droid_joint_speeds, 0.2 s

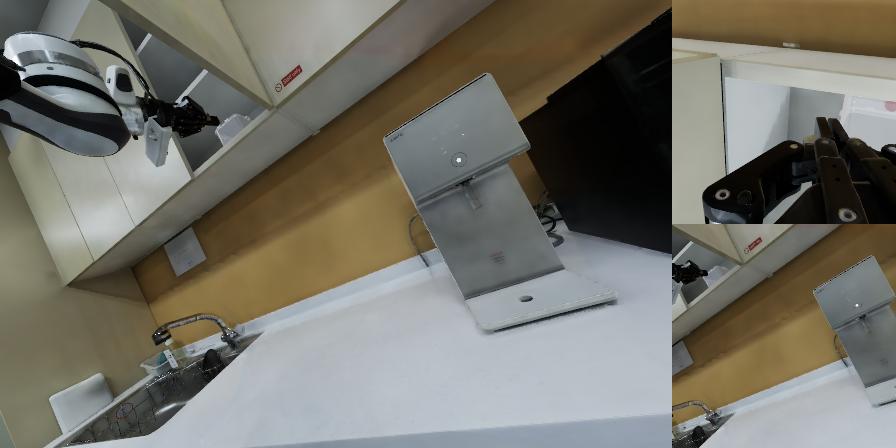R joints 29 -16 -5 -100 -87 137 82, 626 127 713, 94 -35 1, 35 94 -1, 5. Camera 137 -256 274, 93 36 3, 34 -83 -45

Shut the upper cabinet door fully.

[-0.20, -0.25, 0.37, -0.74, -0.67, -0.71, 0.87, 0.99]
